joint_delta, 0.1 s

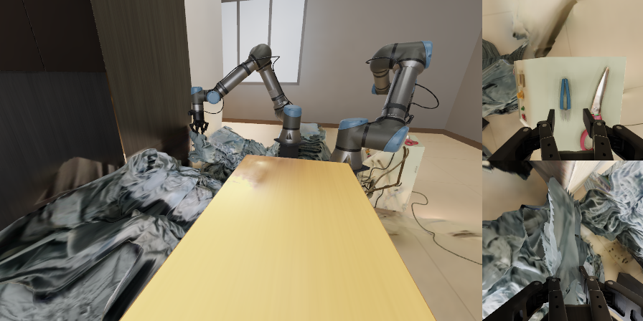R joints -105 -119 -99 -52 92 64, 561 -510 586, 0 1 -100, -98 -18 0, 31. L joints 116 -127 -78 -62 89 -16, -715 35 634, -8 0 -100, -67 74 5, 48. Camera 874 908 975, -37 -85 -38, -91 40 0

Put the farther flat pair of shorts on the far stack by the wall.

R487576463463500548469 L500500500500500500499
